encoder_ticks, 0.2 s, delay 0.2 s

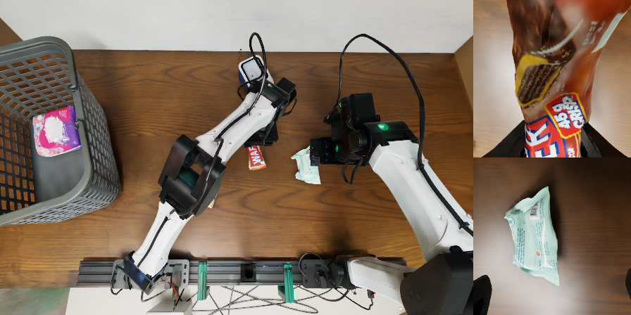R joints 5 86 63 -55 1 5, 300 -222 136, 22 1 -97, 2 -100 0, 91. L joints -39 137 121 -76 -2 -44, 361 -27 74, -1 7 -100, 10 -99 -7, 34. Camera 63 34 789, 33 -1 -94, 0 -100 1
2104,3021,2763,1426,2055,2110,91,1609,3608,3420,1179,2027,1544,34

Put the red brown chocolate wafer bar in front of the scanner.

2104,3021,2763,1426,2055,2110,92,1576,3671,3459,1202,2031,1557,31
